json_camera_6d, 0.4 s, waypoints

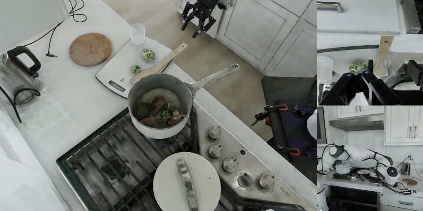R 125 -304 941, -50 77 40, 71 62 -33, 55. Camera 774, 0 -46 -89
{"arm": {"position": [0.125, -0.304, 0.941], "rotation": [0.498, -0.121, 0.859, 0.712, 0.622, -0.325], "gripper": 0.055}}

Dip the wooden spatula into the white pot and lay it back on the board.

{"arm": {"position": [0.098, -0.250, 0.987], "rotation": [0.499, -0.122, 0.858, 0.711, 0.623, -0.325], "gripper": 0.056}}
